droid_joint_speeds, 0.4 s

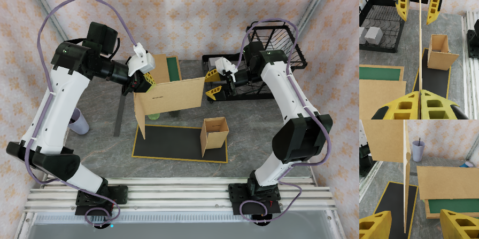R joints 6 97 95 -75 -68 -82, 309 -112 309, -2 94 -35, 99 6 10, 51. L joints -19 91 112 -78 43 46, 272 75 371, 12 -78 -61, -99 -16 1, 2. Camera -131 -2 854, 49 -1 -87, -2 -100 0

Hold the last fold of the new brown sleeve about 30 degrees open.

[0.08, 0.10, 0.11, -0.11, -0.01, -0.11, 0.45, 0.00, 0.00, 0.01, -0.01, 0.00, 0.01, 1.00]
